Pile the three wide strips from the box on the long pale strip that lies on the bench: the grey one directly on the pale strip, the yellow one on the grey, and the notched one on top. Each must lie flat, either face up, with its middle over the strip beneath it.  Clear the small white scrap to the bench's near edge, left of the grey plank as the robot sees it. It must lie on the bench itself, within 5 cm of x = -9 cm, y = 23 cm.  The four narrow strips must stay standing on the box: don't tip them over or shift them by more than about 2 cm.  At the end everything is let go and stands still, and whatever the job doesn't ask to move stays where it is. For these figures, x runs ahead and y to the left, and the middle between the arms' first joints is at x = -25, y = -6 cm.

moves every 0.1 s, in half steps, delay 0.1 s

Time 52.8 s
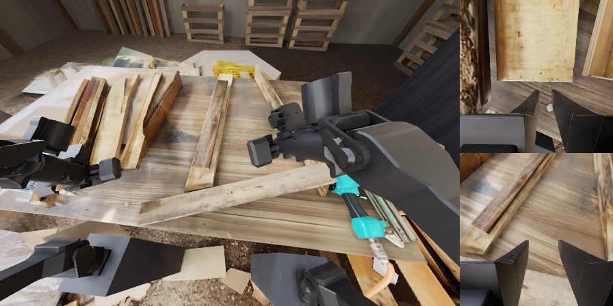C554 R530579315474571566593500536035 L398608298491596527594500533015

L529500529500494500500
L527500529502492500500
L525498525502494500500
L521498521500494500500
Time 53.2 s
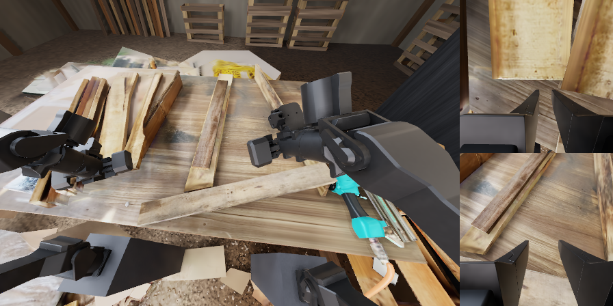C554 R530579315474571566593500536035 L403608304489596527593500537015

L516500505500498500516
L510502488500500500516
L501502482500500500528
L495502486500500500518
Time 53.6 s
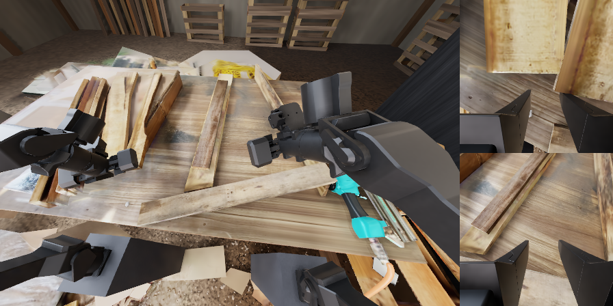C554 R530579315474571566593500536035 L406608304489596527592500538037

L488500490500500500528
L488500492498500500515
L488500494498500500525
L488502494500500500514
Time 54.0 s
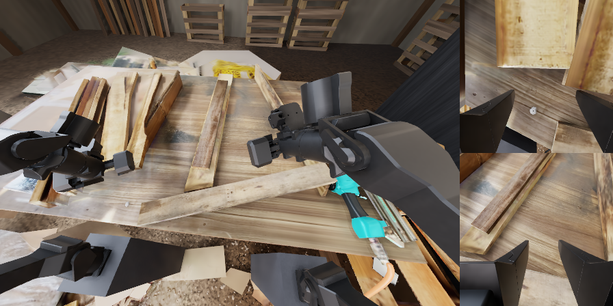C554 R530579315474571566593500536035 L404608302489596526592500539074

L492500496500500500509
hold
hold
hold
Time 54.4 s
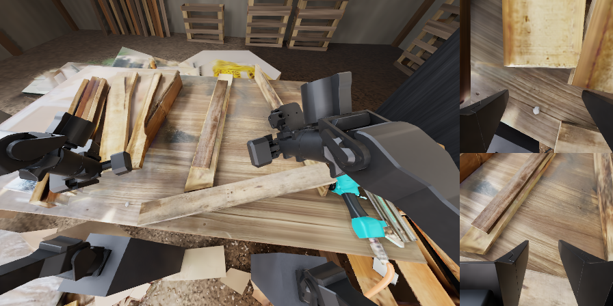C554 R530579315474571566593500536035 L403608301489596526592500539086

hold
L490500512
L481498523502502502500
L479498533
L483498537
L482498541
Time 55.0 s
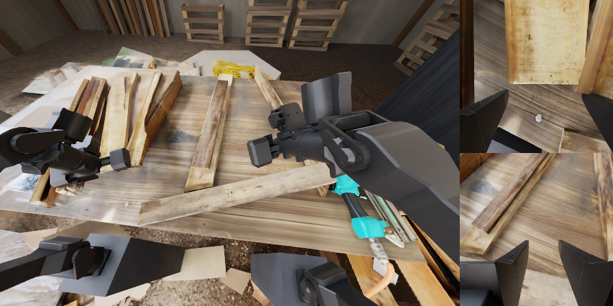C554 R530579315474571565593500536035 L400608306489596527593500537086

L484498541
L482498545
L480498549
L478498553
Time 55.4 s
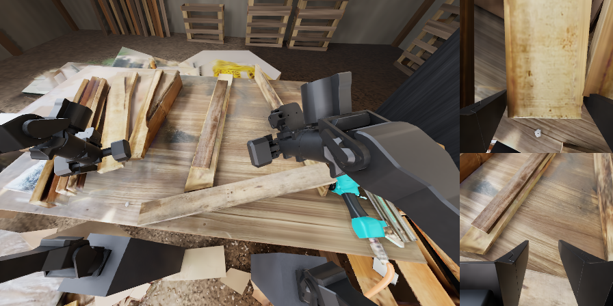C554 R530579315474571565593500536035 L397608315489596527593500538086

L478498555
L480496555
L480494553
L484494541
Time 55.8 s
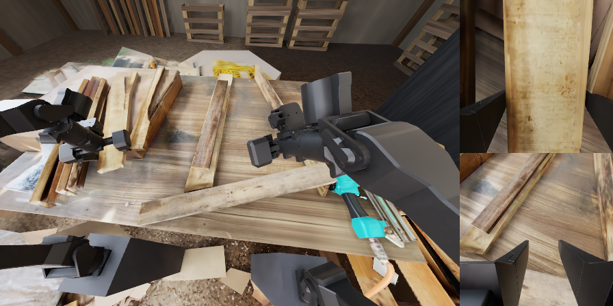C554 R530579315474571565593500536035 L392607325489596527593500538086

L489496532
L493496516500500500460
L498498506500502500460
L500502500500500500460
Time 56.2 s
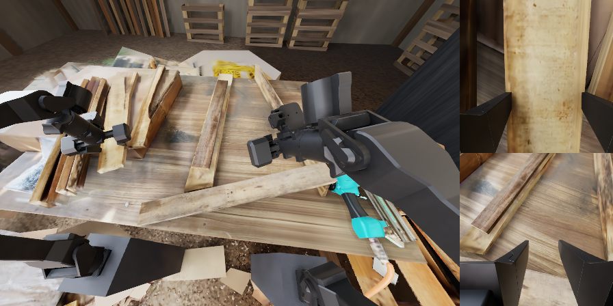C554 R530579315474571565593500536035 L390607331489596527593500538071

L500500500500500500460
L500500500500500500460
L500500500500500500460
L498494500504500502490
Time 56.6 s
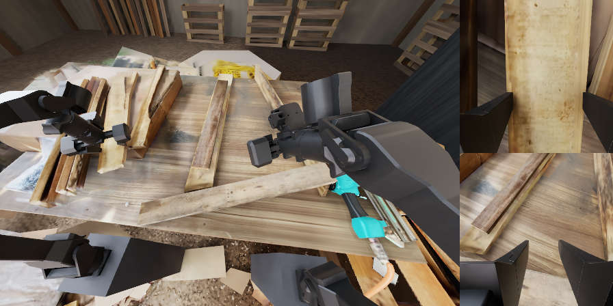C554 R530579315474571565593500536035 L390607331489596527593500538070

L500488500510500504490
L500476502518500507490
L500468504524500509490
L498464502528500511490
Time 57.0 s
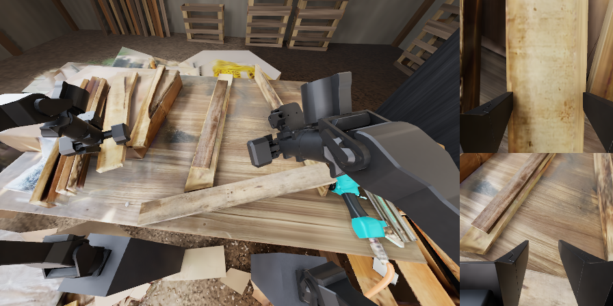C554 R530579315474571565593500536035 L391604331486593534593500537070

L498464502532500511490
L500466502534498511490
L500470502532498511490
L500472502532498511490
